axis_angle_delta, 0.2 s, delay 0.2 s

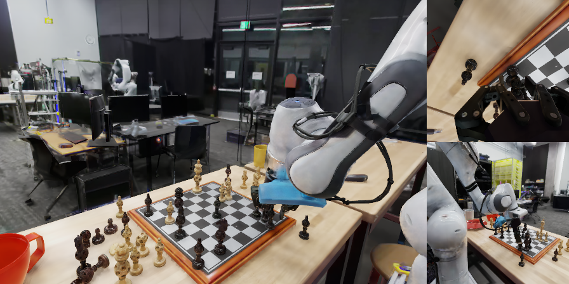R 353 -51 65, 20 -24 -95, 75 66 -1, 42. Camera 50 477 420, 70 -67 -25, -68 -73 4

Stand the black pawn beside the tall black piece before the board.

position: 0.3 0.0 -0.2; rotation: 0.97 -0.25 -0.04 0.4; gripper: 0.2
